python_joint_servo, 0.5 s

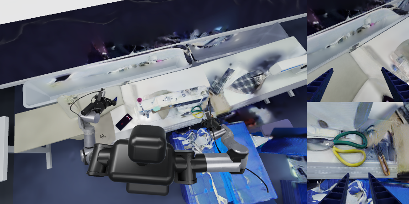R joints -19 -94 60 -96 -65 5 -81, 356 -483 77, 59 9 -80, 37 -92 17, 41. L joints -4 29 24 -127 48 73 101, 446 313 252, 81 -23 -54, -27 -96 1, 103. Camera 38 -43 1338, 33 1 -95, 7 -100 1
right.servo_j([-0.340, -1.642, 1.045, -1.680, -1.133, 0.086, -1.417])
right.gripper.move(0.041)
left.servo_j([-0.070, 0.503, 0.417, -2.214, 0.841, 1.272, 1.766])
left.gripper.move(0.103)

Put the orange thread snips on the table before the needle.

right.servo_j([-0.484, -1.455, 0.930, -1.232, -1.882, 0.497, -2.359])
right.gripper.move(0.040)
